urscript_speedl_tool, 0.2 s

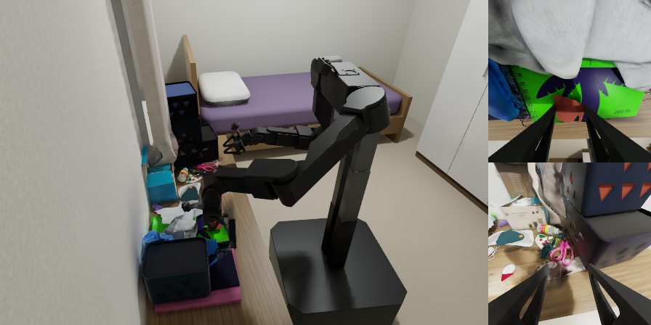R -90 805 1298, -92 38 -11, -11 1 99, 60. L -117 846 834, -3 100 -4, -12 3 99, 45. Camera 904, 0 56 83, 100 0 0

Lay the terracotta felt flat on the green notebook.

speedl(in_tool([0.000, 0.000, 0.000, 0.00, 0.00, 0.00]), a=5) # right
rq_move(100) # right
speedl(in_tool([0.008, -0.007, 0.023, 0.01, -0.01, -0.03]), a=5) # left
rq_move(173) # left
